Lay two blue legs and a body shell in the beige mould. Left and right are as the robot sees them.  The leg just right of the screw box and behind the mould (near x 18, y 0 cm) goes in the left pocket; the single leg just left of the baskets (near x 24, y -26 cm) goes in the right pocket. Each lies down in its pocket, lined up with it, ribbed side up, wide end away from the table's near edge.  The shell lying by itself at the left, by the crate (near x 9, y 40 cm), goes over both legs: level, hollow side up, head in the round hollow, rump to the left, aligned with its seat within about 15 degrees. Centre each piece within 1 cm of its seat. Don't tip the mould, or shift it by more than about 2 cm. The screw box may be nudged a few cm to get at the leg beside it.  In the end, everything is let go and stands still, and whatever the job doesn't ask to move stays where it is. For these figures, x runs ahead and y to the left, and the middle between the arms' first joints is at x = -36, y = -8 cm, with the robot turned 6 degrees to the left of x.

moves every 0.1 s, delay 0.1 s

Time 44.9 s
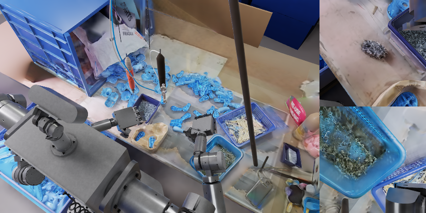C554 R552758388528595486440505421082e544737277 L455767408476597505557510582081e371716325

L499505509497493498500e502504504
L498507513495489498500e504505507
L498509517494486497500e506506509
L497511521493484497500e507507511
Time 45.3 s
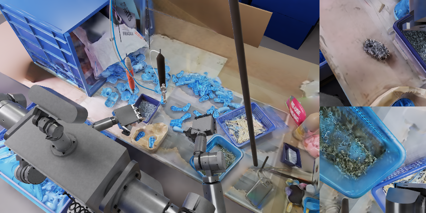C554 R552758388528595486440505421082e544737277 L455769412479598497547513588081e372718327

L496511523492481495500e508508513
L494511527494479495500e509508514
L494511528493477494500e510508516
L492510530493475493500e512507517
